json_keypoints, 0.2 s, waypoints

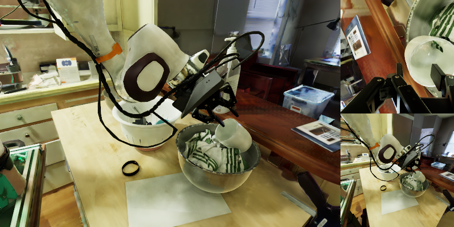R 659 -220 221, 70 -28 -66, -56 35 -75, 46. Camera 278 -590 494, 40 79 -47, 90 -43 4
{"arm": {"points": [575.9, -186.0, 300.0, 678.0, -231.4, 245.3, 640.9, -208.2, 196.3]}}

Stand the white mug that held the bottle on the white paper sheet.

{"arm": {"points": [610.9, -199.1, 271.1, 712.5, -246.8, 217.3, 675.6, -224.1, 167.8]}}
